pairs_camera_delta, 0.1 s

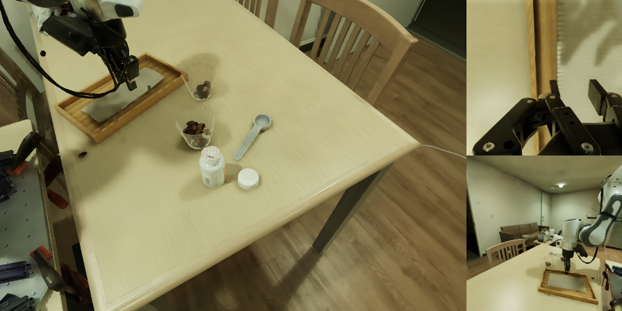R -269 -185 696, 1 62 78, -77 -49 40, 38. Camera 502, -1 -61 -79

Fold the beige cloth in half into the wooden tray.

position x=-8 y=-51 z=-59 rotation rx=+0.5 ry=-0.1 rz=-0.6 grip=+41
